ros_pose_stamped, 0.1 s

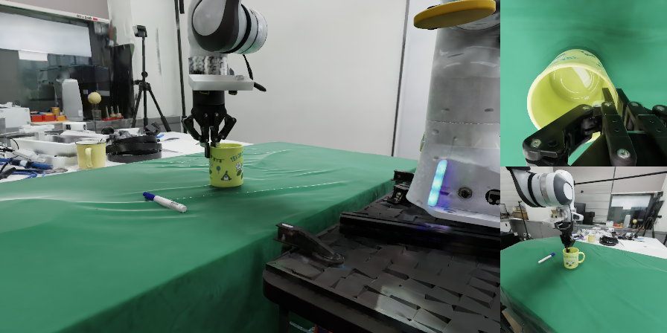R 497 103 93, -2 0 -100, 41 91 -1, 6. Camera -111 648 236, 65 -73 -21, -75 -66 1
pose: {position: {x: 0.4974, y: 0.1028, z: 0.0929}, orientation: {x: -0.211, y: -0.977, z: 0.003, w: 0.009}}
gripper: {position: 0.0058}

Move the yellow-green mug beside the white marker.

pose: {position: {x: 0.4959, y: 0.1015, z: 0.1252}, orientation: {x: -0.145, y: -0.989, z: 0.001, w: 0.003}}
gripper: {position: 0.0003}
